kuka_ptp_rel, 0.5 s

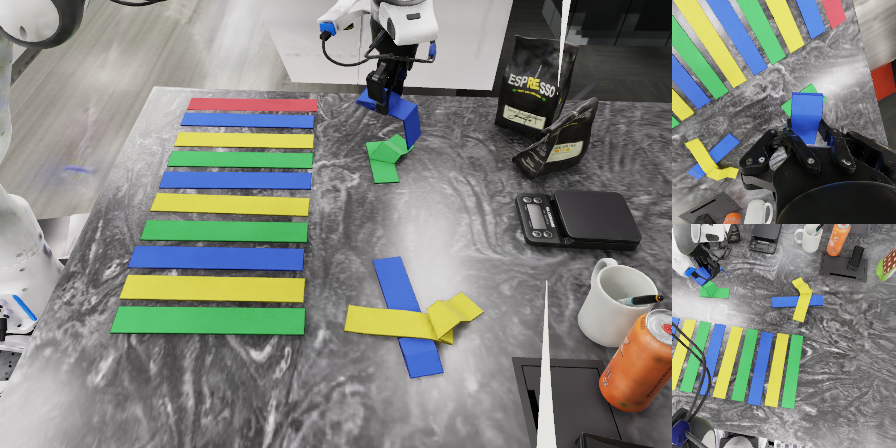R joints 3 24 1 -75 9 101 40, 690 79 177, 3 16 -99, 63 77 14, 50. Camera 472 -766 711, 11 71 -70, 99 -14 1

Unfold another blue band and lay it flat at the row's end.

PTP_REL {A1 -0.16, A2 -5.32, A3 -0.07, A4 4.30, A5 -4.51, A6 -6.86, A7 -11.20}
GRIP(10.3)
